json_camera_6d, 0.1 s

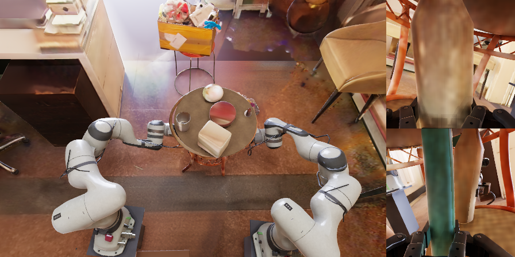R 200 78 1387, -99 13 0, -9 -68 73, 34. L 57 40 1393, 98 14 -15, -20 63 -75, 65. Camera 1568, 2 -50 -86
{"right": {"position": [0.200, 0.078, 1.387], "rotation": [-0.090, -0.720, -0.689, -0.090, -0.683, 0.725], "gripper": 0.034}, "left": {"position": [0.057, 0.040, 1.393], "rotation": [0.009, -0.760, -0.649, -0.204, 0.634, -0.746], "gripper": 0.065}}

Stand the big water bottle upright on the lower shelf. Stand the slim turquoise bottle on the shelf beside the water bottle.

{"right": {"position": [0.197, 0.081, 1.390], "rotation": [-0.088, -0.664, -0.743, -0.124, -0.733, 0.669], "gripper": 0.000}, "left": {"position": [0.068, 0.042, 1.395], "rotation": [-0.004, -0.719, -0.695, -0.181, 0.684, -0.706], "gripper": 0.025}}
